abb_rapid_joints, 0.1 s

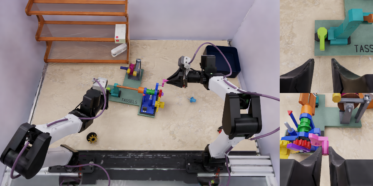R joints 2 97 59 -8 -71 -46, 366 -138 150, 18 95 -24, 98 -18 2, 11. L joints -28 73 23 20 -13 -8, 312 180 73, 84 -18 -50, -21 -98 1, 32. Camera -154 12 966, 48 -1 -88, 0 -100 1
T_ROB_R: MoveAbsJ [2.0,97.4,58.6,-7.5,-71.1,-46.5], vmax, fine, tool0;
T_ROB_R: g_MoveTo 11.1;
T_ROB_L: MoveAbsJ [-27.6,72.7,22.5,19.6,-13.5,-7.9], vmax, fine, tool0;
T_ROB_L: g_MoveTo 31.6;

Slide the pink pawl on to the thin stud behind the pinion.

T_ROB_R: MoveAbsJ [2.0,97.1,56.8,-5.5,-70.0,-45.3], vmax, fine, tool0;
T_ROB_R: g_MoveTo 0.0;
T_ROB_L: g_MoveTo 31.8;
